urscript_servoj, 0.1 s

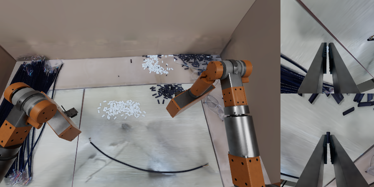R joints 146 -98 -86 -49 -9 106 -27, 575 -214 37, 0 0 -100, 48 -88 0, 4. L joints -121 -95 122 -83 -13 112 11, 524 231 37, 0 0 -100, -72 -69 0, 3. Camera 379 -3 615, 43 -7 -90, -5 -100 5
servoj([2.5536, -1.7170, -1.4940, -0.8634, -0.1545, 1.8427, -0.4686]) # right
rq_move(242) # right
servoj([-2.1150, -1.6590, 2.1278, -1.4571, -0.2290, 1.9627, 0.1944]) # left
rq_move(245) # left

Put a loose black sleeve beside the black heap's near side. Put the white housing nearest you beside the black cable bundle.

servoj([2.5248, -1.7282, -1.5045, -0.9005, -0.1552, 1.8521, -0.4659]) # right
rq_move(255) # right
servoj([-2.1068, -1.6391, 2.1155, -1.4646, -0.2335, 1.9569, 0.2029]) # left
rq_move(255) # left
